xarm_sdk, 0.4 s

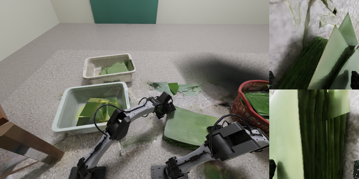R 192 -536 90, 66 28 -69, -37 -69 -63, 94. L 356 -288 76, 22 -57 -79, 16 -78 61, 94. Camera -120 -42 820, 69 0 -72, -1 -100 -1
right.set_servo_cartesian([191.7, -535.9, 90.4, -137.8, -20.7, -45.9])
right.set_gripper_position(850)
left.set_servo_cartesian([356.3, -287.6, 76.4, 142.3, -4.5, 15.2])
left.set_gripper_position(848)

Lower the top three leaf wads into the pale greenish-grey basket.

right.set_servo_cartesian([202.2, -529.1, 85.8, -140.6, -22.2, -44.4])
left.set_servo_cartesian([343.3, -305.3, 66.4, 142.2, -1.3, 12.5])
left.set_gripper_position(847)
